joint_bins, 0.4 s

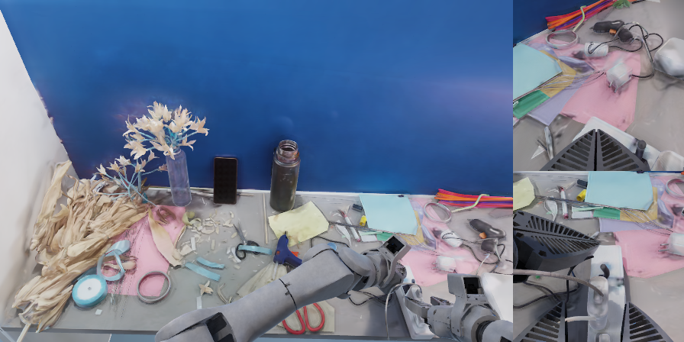R joints -123 -42 39 -140 69 -54 -19, 385 -388 93, 66 1 -75, 2 -100 0, 56. L joints 41 -12 59 -75 -23 48 6, 488 -375 72, 43 -65 -62, -83 -55 0, 0. Camera -35 39 876, 75 -2 -66, 1 -100 3

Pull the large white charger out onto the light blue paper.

131 126 123 132 125 131 128 118 125 125 131 136 124 123 130 0
